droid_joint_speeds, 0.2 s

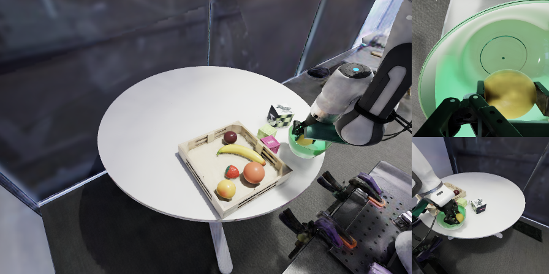R joints 2 28 -24 -150 -29 188 61, 426 -167 40, 15 -18 -97, 76 65 0, 60. Camera 217 496 613, 55 -44 -70, -61 -79 2

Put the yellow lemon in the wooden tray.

[0.25, -0.78, -0.12, -0.21, -0.04, -0.61, 0.04, 0.78]
